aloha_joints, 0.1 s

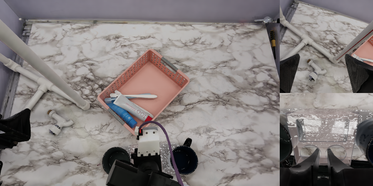R joints 70 92 67 -52 27 61, 146 -22 97, 47 4 -88, 11 -99 1, 15. L joints 16 32 41 -20 13 -14, 255 335 272, 98 6 -20, 11 -96 27, 86. Camera 148 0 756, 34 1 -94, 2 -100 0
[0.287, 0.564, 0.711, -0.341, 0.227, -0.243, 1.00, 1.229, 1.608, 1.173, -0.913, 0.468, 1.071, 0.17]

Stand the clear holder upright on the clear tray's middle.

[0.287, 0.564, 0.711, -0.341, 0.227, -0.243, 1.00, 1.229, 1.631, 1.151, -0.887, 0.483, 1.058, 0.00]
